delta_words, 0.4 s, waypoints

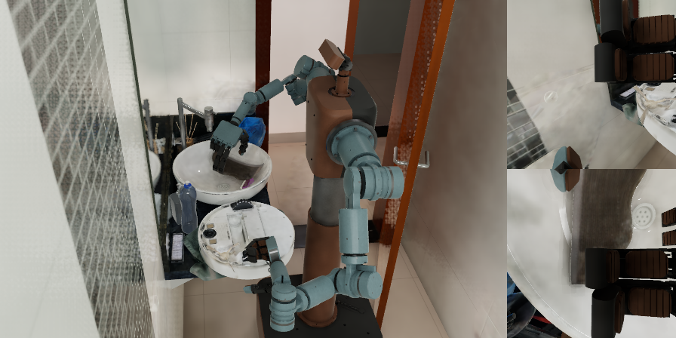R -101 1198 1842, 7 92 37, 79 -29 55, 119, tips -78 -51 121, -113 -185 107, -88 -198 103, -14 -82 62, 5 -92 54. L -19 1121 1080, -94 33 -11, -12 1 99, 146, tips -81 47 121, -118 210 87, -92 222 82, -12 82 61, 8 92 53. Camera 1307, 0 56 83, 100 0 0

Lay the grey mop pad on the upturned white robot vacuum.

R left 1 down 3 away 2 tipaway 0 open 3t500499500i501501500m500501501l500500499 L right 0 open 1t500500500i500500500m500500500r500500500
